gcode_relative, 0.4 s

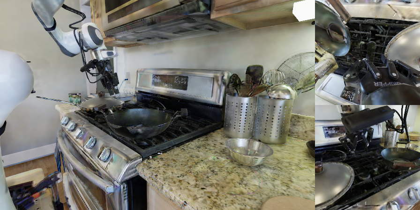R 492 383 167, 23 -22 -95, -7 97 -24, 52. Camera 93 -455 297, 62 75 -21, 77 -64 0

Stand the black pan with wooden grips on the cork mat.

G91 G1 X2.9 Y-67.3 Z-3.7 A-6.7 B1.0 C-11.0 S42.8
